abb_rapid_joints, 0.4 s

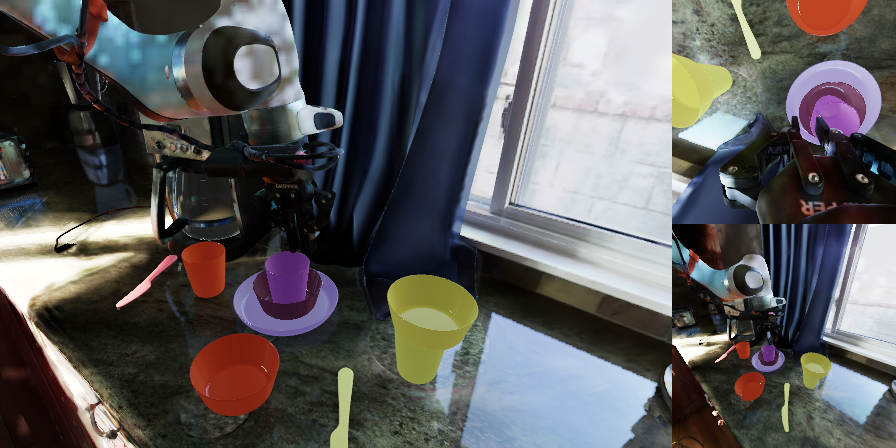R joints -8 7 11 -118 -14 128 -4, 587 -12 150, 7 -17 -98, -25 95 -18, 27. Camera 193 -407 481, 68 57 -47, 64 -76 1
MoveAbsJ [-8.1,6.6,10.5,-117.7,-13.8,127.7,-4.4], vmax, fine, tool0;
g_MoveTo 26.8;

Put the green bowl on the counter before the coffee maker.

MoveAbsJ [-11.1,7.6,7.3,-113.3,-15.5,124.4,-8.8], vmax, fine, tool0;
g_MoveTo 34.1;
